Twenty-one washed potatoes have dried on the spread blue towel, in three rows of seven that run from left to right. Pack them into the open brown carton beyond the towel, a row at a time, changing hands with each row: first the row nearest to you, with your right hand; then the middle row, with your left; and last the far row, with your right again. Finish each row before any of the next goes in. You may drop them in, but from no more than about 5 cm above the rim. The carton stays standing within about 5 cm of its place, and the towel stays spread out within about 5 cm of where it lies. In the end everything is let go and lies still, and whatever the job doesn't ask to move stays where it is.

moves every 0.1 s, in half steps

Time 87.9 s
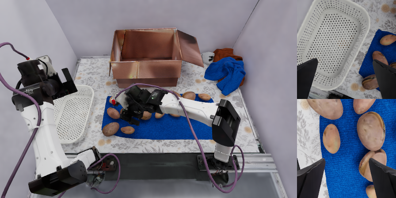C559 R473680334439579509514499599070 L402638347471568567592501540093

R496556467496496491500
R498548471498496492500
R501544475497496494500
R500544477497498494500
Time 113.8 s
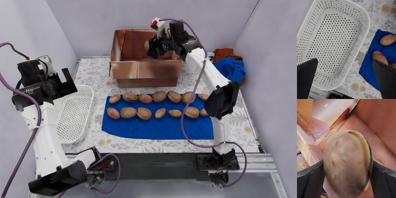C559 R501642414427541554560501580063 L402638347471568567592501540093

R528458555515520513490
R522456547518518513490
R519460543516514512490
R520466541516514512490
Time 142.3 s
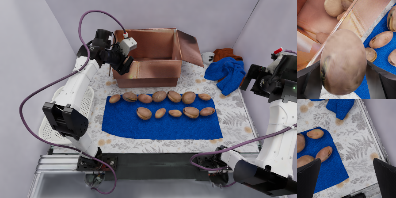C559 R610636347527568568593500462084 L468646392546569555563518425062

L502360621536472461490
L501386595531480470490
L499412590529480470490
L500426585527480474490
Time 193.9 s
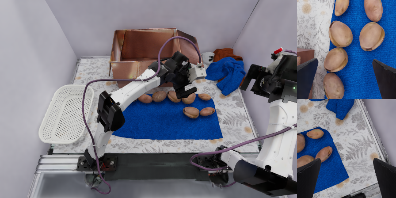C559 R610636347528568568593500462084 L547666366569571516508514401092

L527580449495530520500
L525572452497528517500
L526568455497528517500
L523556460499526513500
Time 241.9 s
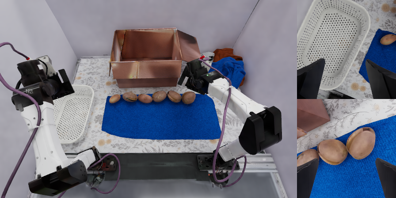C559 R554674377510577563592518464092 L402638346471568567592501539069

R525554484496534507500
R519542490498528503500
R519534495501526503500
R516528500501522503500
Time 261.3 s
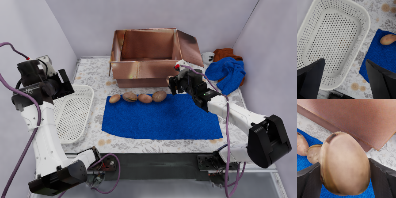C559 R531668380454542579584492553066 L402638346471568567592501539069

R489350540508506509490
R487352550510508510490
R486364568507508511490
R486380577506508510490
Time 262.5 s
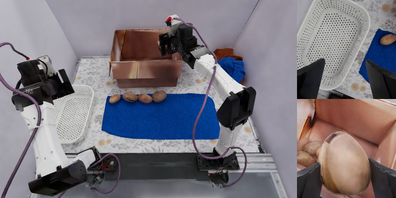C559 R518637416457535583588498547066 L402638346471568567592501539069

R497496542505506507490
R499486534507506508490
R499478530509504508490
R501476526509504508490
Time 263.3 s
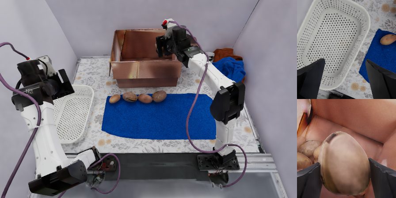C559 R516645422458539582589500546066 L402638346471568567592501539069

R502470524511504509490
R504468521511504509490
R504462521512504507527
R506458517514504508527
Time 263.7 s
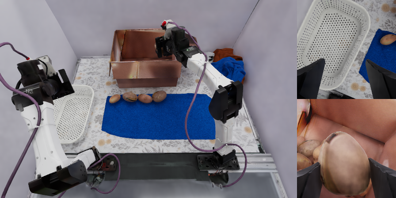C559 R515647423458540581589500546078 L402638346471568567592501539069

R507454516514504508525
R509466512510504506500
R511478509507504504500
R510480506505504503500
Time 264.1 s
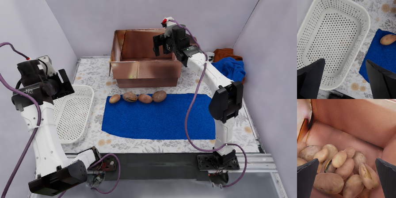C559 R515644424457536583589500546092 L402638346471568567592501539069

R510482506505504503500
R508488502
R504490500
R504492498
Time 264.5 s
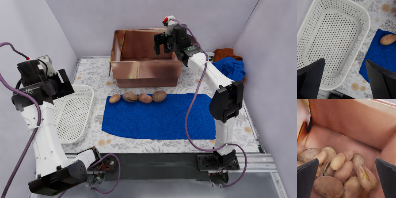C559 R516643426458534584590501545092 L402638346471568567592501539069

R502494497
R503496495
R500496496
R500496496
R500496496
R500498496
hold
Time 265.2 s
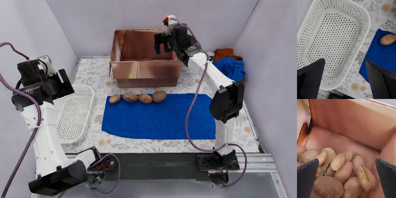C559 R516641425458533585590501544092 L402638346471568567592501539069

R499504497
R499508497
R500510500
R500510500
R500510500
R500510500
R500510500
R500510500
R500510500
R500510500
R500510500
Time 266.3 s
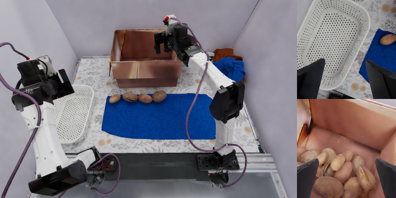C559 R516641425458533585590501544092 L402638346471568567592501540069

R498508499
R498506499
R500506500
R500506500
R500492472497490489500
R497478445498480480500
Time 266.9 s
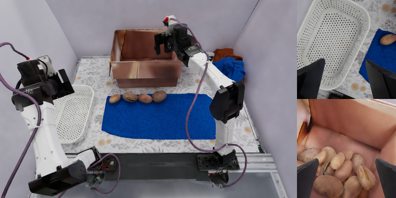C559 R516642424458535584589500545092 L402638346471568567592501540069

R498472439499478478500
R493456420504472472500
R491454407506464469500
R487470421504468472500
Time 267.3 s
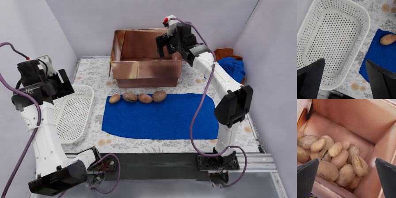C559 R519637415456540580585489552092 L402638346471568567592501540069

R479488416500464468500
R477504415499462465500
R478526409497458457500
R480532406496454454500
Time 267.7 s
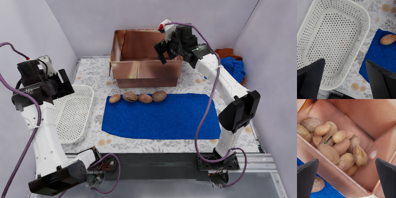C559 R518637405452548573573476564092 L402638346471568567592501540069

R483534409499454453500
R485538413499452453500
R486550416496452454500
R486554420496452454500
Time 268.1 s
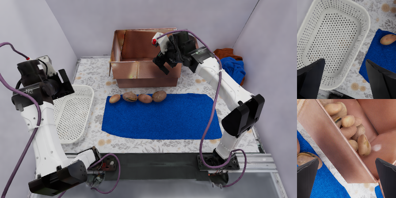C559 R517642395451558564556465575092 L402638346471568567592501540069

R485560425496454454500
R486564428496454454500
R489566431496454454500
R494566439498454455500
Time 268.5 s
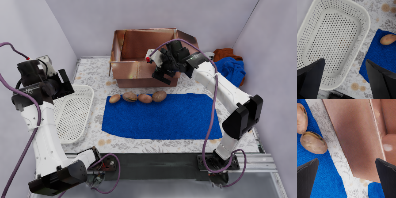C559 R515653384453572551528458586092 L402638346471568567592501540069

R498566443498454455500
R500568447498456455500
R500568452498456455500
R498574455496456454500
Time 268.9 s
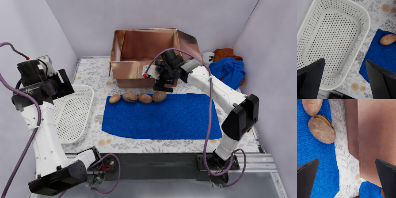C559 R515662378459581542506456590092 L402638346471568567592501540069

R499580462496456454500
R500588468495456453500
R500598477493458452500
R500598484492460454500
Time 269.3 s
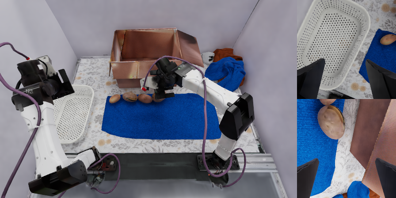C559 R515671374469588535478458588092 L402638346471568567592501540069

R501586487491464460500
R500562488494474471500
R502552489493478475500
R499548490494480478500
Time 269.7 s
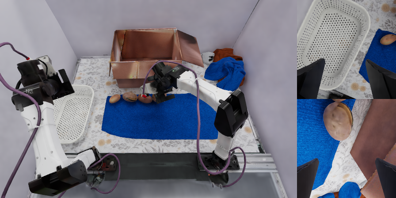C559 R515678374475592531464461585092 L402638346471568567592501540069

R498550492494482478500
R497554489491482479500
R497552489491484479500
R497548489492484482500
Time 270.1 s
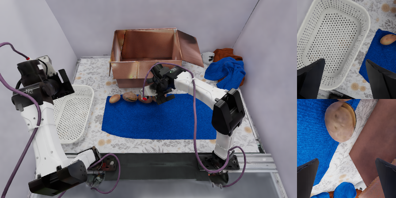C559 R515682375479593530457464583092 L402638346471568567592501540069

R497546489492484482500
R497542489491486483500
R498536487492488486500
R496532486491492488500
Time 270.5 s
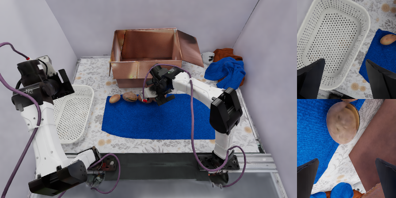C559 R515684375481594529453466581092 L402638346471568567592501540069

R496526486493492489500
R496524486492494491500
R495524485493494492500
R495520488493496492500
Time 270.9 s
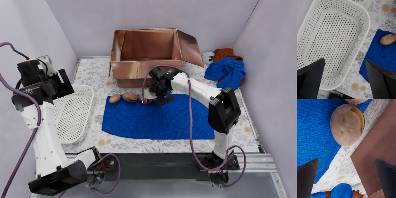C559 R515687374484595526450469581092 L402638346471568567592501540069

R495510493498496496500
hold
R498492503
R500492504
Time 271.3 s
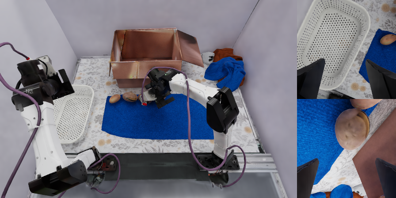C559 R515688373485596524448472581092 L402638346471568567592501540069

R500492504
R500492504
R500492504
R498492503
R498492503
R498492503
R498492503
R498492503
R496492502
R496492502
R497494501
R499494502
R500496500
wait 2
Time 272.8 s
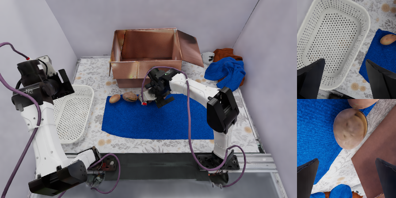C559 R514688373485596525448471580092 L402638346471568567592501540069

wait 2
R501504498
R501504498
R501504498
R499524506
R497544514
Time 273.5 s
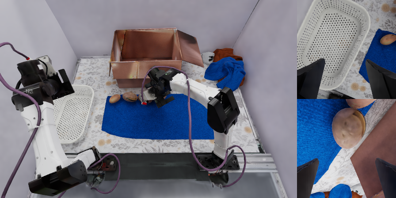C559 R514687374484595526449469580092 L402638346471568567592501540069

R492564518
R493582517496500495500
R498584511492500493500
R502586508491502492500
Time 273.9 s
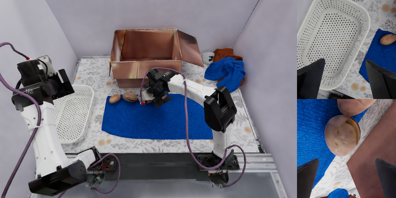C559 R512691377482594528449467579092 L402638346471568567592501540069

R504578505492502493500
R504572505494502494500
R507572504492502493500
R508570502492500493500
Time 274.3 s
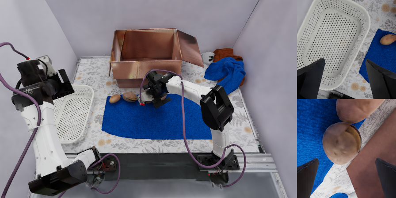C559 R511695378482594528449466579092 L402638346471568567592501540069

R508566502492500493500
R511562502492502493500
R512562500492502491500
R513564501492502491500
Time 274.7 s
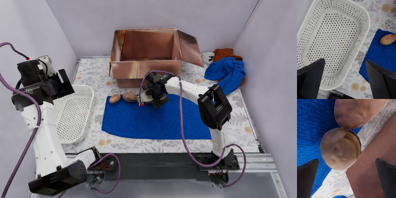C559 R510698379481594529449466579092 L402638346471568567592501540069

R514564499492502491500
R513556498491502492500
R514550496492502493500
R516546496491502492500
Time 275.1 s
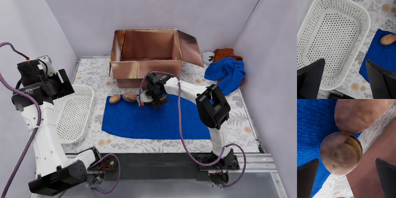C559 R509700379482594528449466579092 L402638346471568567592501540069

R516546496492502493500
R517546494491502492500
R517546494491502492500
R517542494491502492500
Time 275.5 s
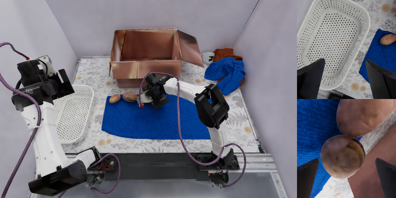C559 R510703379483595527449468580092 L402638346471568567592501540069

R515530495494502494500
R508512498
hold
R497494501
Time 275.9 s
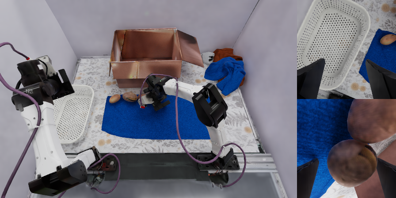C559 R512707378485596525449471581092 L402638346471568567592501540069

R497494501
R497494501
R497494501
R498494499
R497494501
R497494501
R497494501
R498494499
R499494502
R500496500
R500496500
R498496499
R500496500
R500496500
R500496500500500500460
R500496500500500500460
R500496500500500500460
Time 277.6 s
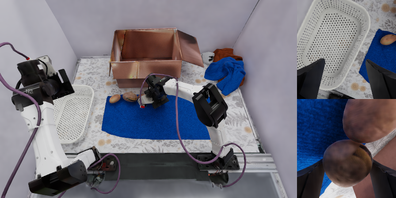C559 R511706379485595526448470580067 L402638346471568567592501540069

R503500495498500499460
R502500497498500499460
R502500497498500499460
R502474492500504504490
R500450488503510511490
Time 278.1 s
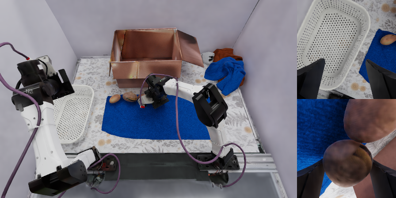C559 R512706379485596525449471581067 L402638346471568567592501540069

R499410481505518524490
R493372480510526535490
R487344486514530545490
R485334489512532551490
